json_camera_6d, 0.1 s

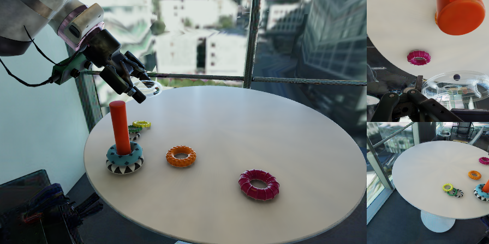R -86 -70 538, 68 67 31, 11 -51 85, 84. Camera 415, -2 -88 -48
{"arm": {"position": [-0.086, -0.070, 0.538], "rotation": [-0.724, 0.548, 0.419, 0.111, -0.507, 0.855], "gripper": 0.084}}

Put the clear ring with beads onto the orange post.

{"arm": {"position": [-0.122, -0.068, 0.531], "rotation": [-0.708, 0.560, 0.430, 0.129, -0.496, 0.859], "gripper": 0.044}}
